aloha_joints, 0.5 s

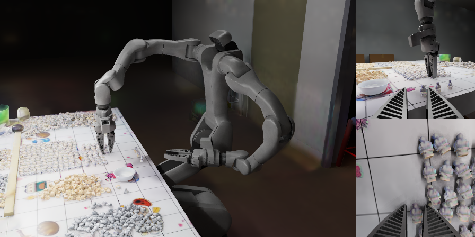R joints 13 -16 -117 -79 39 -59 56, 279 -102 19, -1 -12 -99, 100 -6 -1, 27. L joints 114 67 58 -110 1 -51 52, 21 113 59, 89 -45 2, -45 -89 0, 32. Base. Camera 467 1606 805, -30 -89 -34, -95 31 0
[1.993, 1.178, 1.004, -1.927, 0.013, -0.887, 0.908, 0.27, 0.233, -0.271, -2.046, -1.379, 0.689, -1.030, 0.985, 0.23, 0.000, 0.000, 0.000]

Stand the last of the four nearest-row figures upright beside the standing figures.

[1.993, 1.178, 1.004, -1.927, 0.013, -0.887, 0.908, 0.28, 0.251, -0.285, -2.077, -1.390, 0.718, -1.010, 0.960, 0.22, 0.000, 0.000, 0.000]
